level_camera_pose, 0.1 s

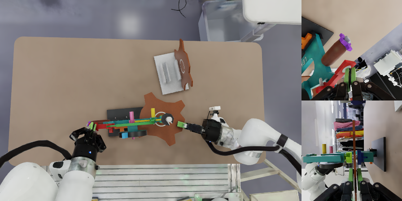R 179 909 -26, -97 -2 26, -2 100 1, 5. L -166 805 -32, 0 76 65, -80 -39 46, 0. Camera 1020, 6 99 8, 100 -6 0
R545727244403498526498600501005 L459701242500576565420461546000

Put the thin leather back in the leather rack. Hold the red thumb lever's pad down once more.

R545727244403498526498600501000
